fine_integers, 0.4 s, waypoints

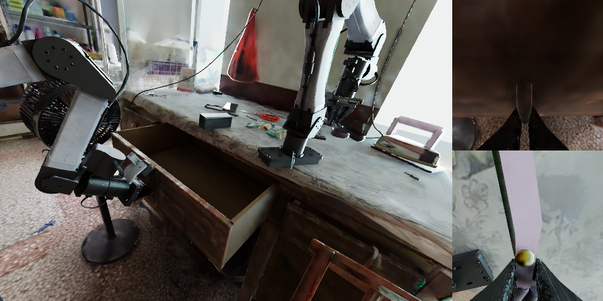R 57 -590 360, 0 -1 -100, -30 -95 1, 20. L 126 11 76, 41 -72 -56, -87 -50 0, 9. Camera -391 -21 498, 82 -35 -44, -32 -94 15
5736,-59034,35951,30911,-4793,10,1978,12640,1103,7553,20999,-12142,11133,893

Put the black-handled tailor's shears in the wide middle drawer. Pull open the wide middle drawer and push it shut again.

12624,-53305,36676,31388,3089,-165,0,12528,1282,7554,21074,-12095,11149,0
